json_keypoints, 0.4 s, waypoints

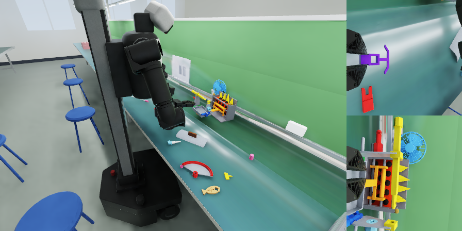R 347 34 123, 98 16 -13, 17 -98 7, 10. L 195 266 51, -5 -70 -71, -100 7 0, 16. Camera -78 -940 647, 23 83 -51, 96 -27 0
{"right": {"points": [229.9, 14.7, 139.5, 344.7, 48.6, 122.5, 349.8, 18.9, 124.5]}, "left": {"points": [200.8, 350.4, 136.1, 177.3, 267.3, 51.0, 212.7, 264.9, 51.0]}}

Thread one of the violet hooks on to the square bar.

{"right": {"points": [242.1, -64.8, 163.5, 344.8, -24.7, 113.7, 353.3, -54.1, 117.1]}, "left": {"points": [200.9, 350.6, 136.2, 183.3, 267.2, 50.9, 206.8, 265.6, 50.9]}}
